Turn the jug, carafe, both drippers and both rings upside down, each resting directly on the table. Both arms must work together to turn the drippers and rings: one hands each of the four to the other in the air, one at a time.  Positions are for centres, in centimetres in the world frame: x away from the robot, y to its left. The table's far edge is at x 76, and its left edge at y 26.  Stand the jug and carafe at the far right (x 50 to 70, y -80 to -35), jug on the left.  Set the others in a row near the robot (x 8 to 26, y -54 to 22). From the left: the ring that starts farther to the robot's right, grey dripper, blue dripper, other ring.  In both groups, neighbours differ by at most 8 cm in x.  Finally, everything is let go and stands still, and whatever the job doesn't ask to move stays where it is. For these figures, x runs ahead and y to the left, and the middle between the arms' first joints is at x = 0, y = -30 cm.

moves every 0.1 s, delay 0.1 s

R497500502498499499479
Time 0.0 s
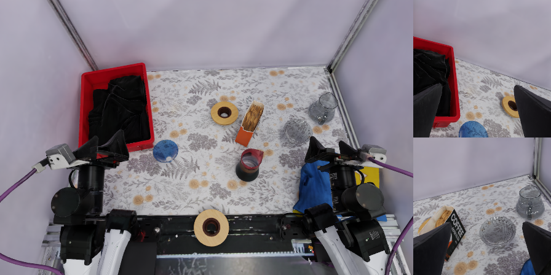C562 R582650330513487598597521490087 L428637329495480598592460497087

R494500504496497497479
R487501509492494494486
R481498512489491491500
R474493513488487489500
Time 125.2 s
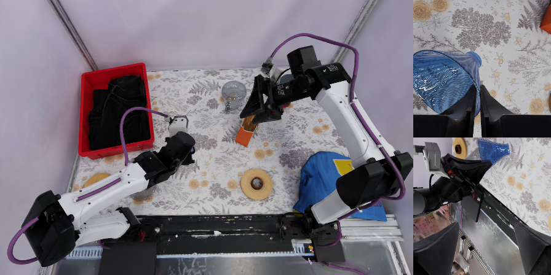C562 R523651350420559513561578517069 L479691342521564574598481489005

R497472497499493514500 L540466504515505470496
R499477496500495512500 L542460504516505468496
R499482492500495509500 L543453505517505466496
R499483492500496508500 L543450504517506466496
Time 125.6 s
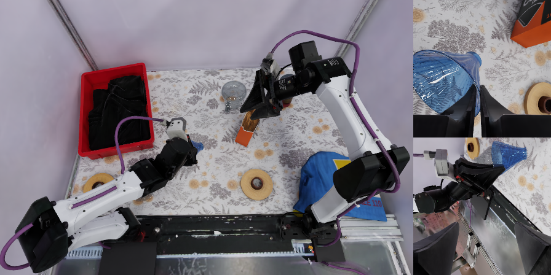C562 R523648351416554510555582517069 L484688342534551579592464484005

R500484493500496508500 L541447501517506465496
R500484493501496508500 L539443500517506464496
R500486494501496507500 L537440497517507464496
R499488495501497505500 L534437495517507463496
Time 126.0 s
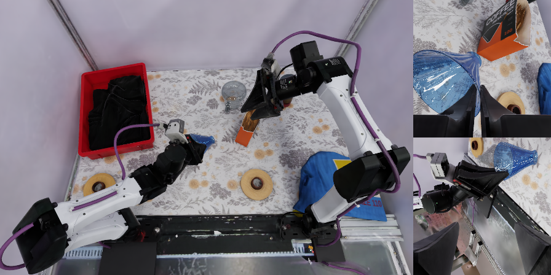C562 R523646350414551509552584517069 L492681342546531583580445476005

R498492496501498504500 L531434492517507463496
R499496498 L528433490516508462496
L523434488515508463496
L519440488514507466496
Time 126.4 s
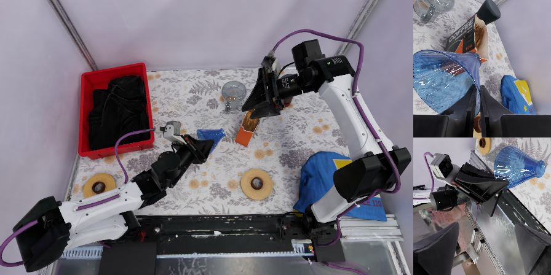C562 R522643349412547507548586518069 L498670341555508583562430466005

L516448488512507471496
L512453487511506474496
L509458488509505477496
L507462488508505479496
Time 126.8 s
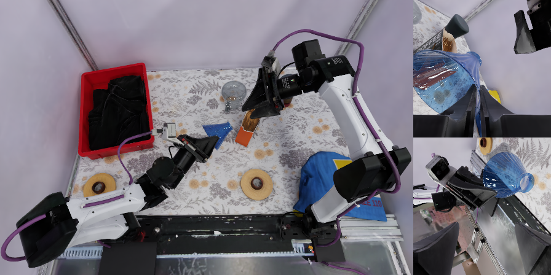C562 R522643349412547507547586518069 L501661339557489581545421458005

L506466490507505482496
L505470491507504484496
L505474491506504486496
L505476491506504487496
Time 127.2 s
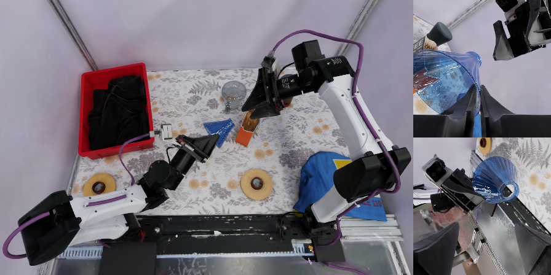C562 R522643349412547507547586518069 L502656337557480580536419454005

L505477490505505487496
L504477490505505487496
L504480491505504489496
L505483492504504491496
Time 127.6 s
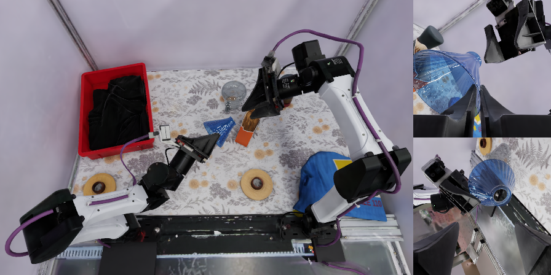C562 R522643349412547507547586519069 L502653337556474579530418452005

L505485493504504493496
L505487493503504494496
L505487494503504494496
L505488494503503494496
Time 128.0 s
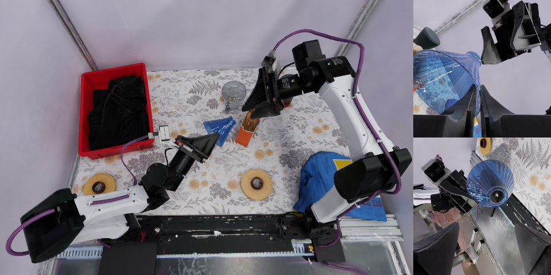C562 R522643349412547507547586519069 L502652336556472578528418451005

L505488495503503495496
L504489495502502496496
L501490497502502496496
L501491498502501497496
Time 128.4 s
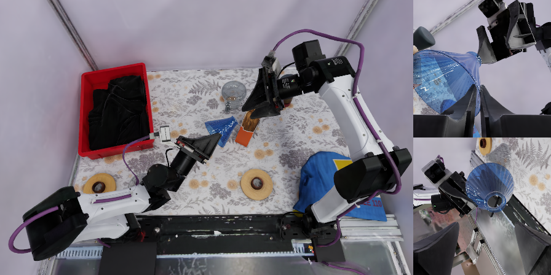C562 R522643349412547507547586519069 L503651335556470577525417450005

L500493499
L501497500
hold
hold
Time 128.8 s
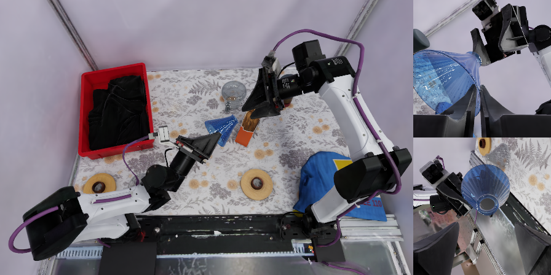C562 R523643349412547507548586519069 L502650335556467577522417449005

hold
hold
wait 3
R493506499498498500500
R486511498497496501500
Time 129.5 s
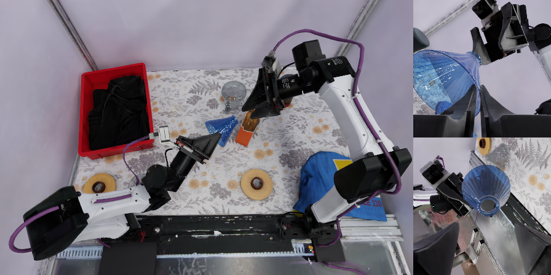C562 R523643349412547507548586519069 L503650335556468576522417448005

R486511499497496501500
R483511498498496501500
R482510498498497501500
R482511498498497501500
